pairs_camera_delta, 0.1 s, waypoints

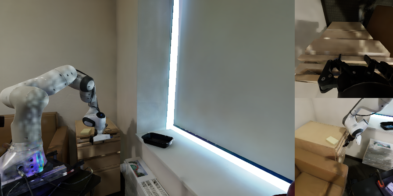R -452 416 1406, -23 81 53, -89 4 -45, 89. Camera 519, 2 -99 -13

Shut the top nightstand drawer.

position x=+1 y=+2 z=+29 rotation rx=+1.1 ry=+0.9 rz=+0.6 grip=-1
